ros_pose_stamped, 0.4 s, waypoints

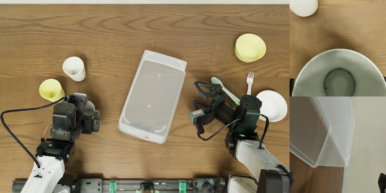R 305 -166 121, 69 64 -33, 34 11 93, 92. L 258 222 69, 67 -7 -74, -11 -99 0, 92. Camera 35 16 889, 32 -1 -95, 0 -100 1
right_pose: {position: {x: 0.3046, y: -0.1659, z: 0.1212}, orientation: {x: 0.381, y: 0.720, z: 0.547, w: 0.192}}
right_gripper: {position: 0.0923}
left_pose: {position: {x: 0.2575, y: 0.2220, z: 0.0687}, orientation: {x: 0.931, y: -0.054, z: 0.360, w: 0.018}}
left_gripper: {position: 0.0920}

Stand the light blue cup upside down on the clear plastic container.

right_pose: {position: {x: 0.3086, y: -0.1606, z: 0.1500}, orientation: {x: 0.498, y: 0.629, z: 0.593, w: 0.070}}
right_gripper: {position: 0.0930}
left_pose: {position: {x: 0.2594, y: 0.2197, z: 0.0582}, orientation: {x: 0.935, y: -0.058, z: 0.349, w: 0.020}}
left_gripper: {position: 0.0823}
